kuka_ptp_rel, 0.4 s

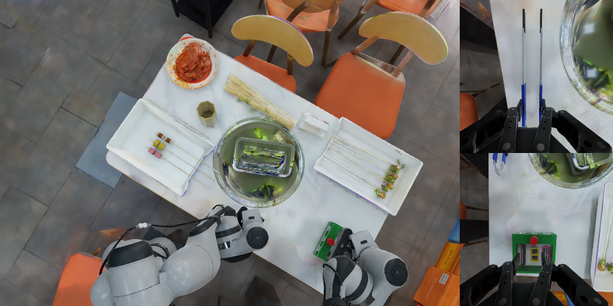R joints 8 -18 -13 -148 0 130 -98, 412 -296 212, 0 9 -100, 100 6 0, 44. L joints -3 1 -40 -157 -3 158 -125, 284 11 61, -2 0 -100, 99 -10 -2, 36. Camera 352 144 1475, 12 8 -99, 52 -85 0

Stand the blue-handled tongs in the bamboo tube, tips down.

R: GRIP(43.9)
L: PTP_REL {A1 -0.15, A2 0.19, A3 0.17, A4 0.08, A5 0.36, A6 0.02, A7 -0.27}
L: GRIP(35.2)
